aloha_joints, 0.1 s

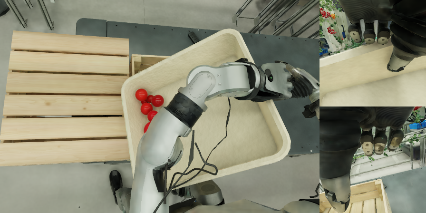R joints -12 -84 28 20 20 -18 1, 318 -347 472, 19 32 -93, -97 19 -13, 93, tips -19 -53 135, -20 -170 125, 3 -89 86, 15 -87 85, 32 -94 83. L joints -101 4 -45 52 19 -47 -36, 257 -181 591, -15 -29 -95, -3 -96 29, 16, tips 0 84 132, 0 114 133, 9 87 86, 22 90 85, 37 96 78. Camera 176 181 1019, 21 -26 -94, -20 -96 22
[-1.756, 0.067, -0.789, 0.901, 0.327, -0.820, -0.627, 0.17, 0.000, 0.084, 0.132, 0.000, 0.114, 0.133, 0.009, 0.087, 0.086, 0.022, 0.090, 0.085, 0.037, 0.096, 0.078, -0.217, -1.468, 0.495, 0.352, 0.341, -0.319, 0.010, 1.00, -0.019, -0.053, 0.135, -0.020, -0.170, 0.125, 0.003, -0.089, 0.086, 0.015, -0.087, 0.085, 0.032, -0.094, 0.083]

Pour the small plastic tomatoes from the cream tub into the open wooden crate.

[-1.674, 0.081, -0.747, 0.905, 0.385, -0.777, -0.426, 0.00, 0.000, 0.084, 0.132, 0.000, 0.114, 0.133, 0.009, 0.087, 0.086, 0.022, 0.090, 0.085, 0.037, 0.096, 0.078, -0.217, -1.468, 0.495, 0.352, 0.341, -0.319, 0.010, 1.00, -0.019, -0.053, 0.135, -0.020, -0.170, 0.126, 0.003, -0.089, 0.086, 0.015, -0.087, 0.085, 0.032, -0.094, 0.083]
